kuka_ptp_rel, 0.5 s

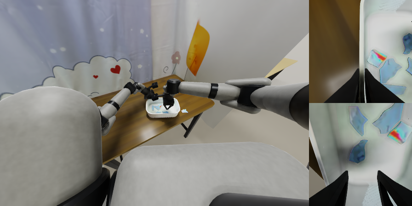R joints -53 28 -67 -106 -18 67 -72, 481 -42 78, 1 1 -100, 100 -3 1, 41. L joints -29 24 -26 -83 -6 15 -73, 585 40 65, 1 -71 -71, -100 -1 0, 7. Torso joints 577. Base. Camera 66 56 549, 69 -1 -72, -3 -100 -1

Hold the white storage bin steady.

R: PTP_REL {A1 3.26, A2 -2.60, A3 -1.19, A4 3.07, A5 -1.36, A6 0.17, A7 2.53}
R: GRIP(40.6)
L: GRIP(2.9)
